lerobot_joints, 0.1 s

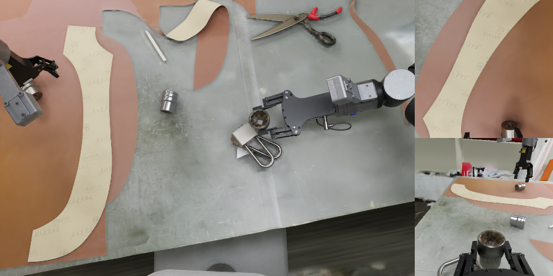R joints 89 55 -123 -82 81 -33 67, 375 -85 99, -18 96 -20, 98 19 5, 40. L joints -118 55 132 -70 -13 -48 -71, 464 380 86, 2 -11 -99, -57 82 -10, 70. Camera 154 6 867, 24 3 -97, 0 -100 -3
{"right_j1.pos": 88.9, "right_j2.pos": 54.6, "right_j3.pos": -123.4, "right_j4.pos": -81.8, "right_j5.pos": 81.3, "right_j6.pos": -33.4, "right_j7.pos": 66.6, "right_grip.pos": 57, "left_j1.pos": -117.7, "left_j2.pos": 55.2, "left_j3.pos": 132.1, "left_j4.pos": -70.4, "left_j5.pos": -12.9, "left_j6.pos": -48.3, "left_j7.pos": -71.2, "left_grip.pos": 99}

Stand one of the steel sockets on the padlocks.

{"right_j1.pos": 81.7, "right_j2.pos": 53.6, "right_j3.pos": -122.4, "right_j4.pos": -81.6, "right_j5.pos": 86.5, "right_j6.pos": -39.3, "right_j7.pos": 65.7, "right_grip.pos": 37, "left_j1.pos": -117.7, "left_j2.pos": 58.4, "left_j3.pos": 132.2, "left_j4.pos": -68.9, "left_j5.pos": -6.7, "left_j6.pos": -47.5, "left_j7.pos": -68.2, "left_grip.pos": 99}
